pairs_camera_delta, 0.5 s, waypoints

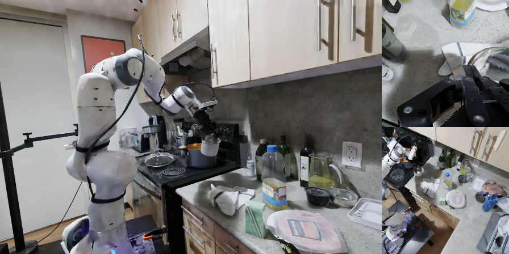R 138 52 1001, 58 78 -24, -63 25 -74, 5. Camera 465, -7 -99 -10

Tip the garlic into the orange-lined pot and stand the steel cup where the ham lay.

position x=-16 y=-20 z=+171 rotation rx=+14.7 ry=-10.8 rz=+7.6 grip=-5
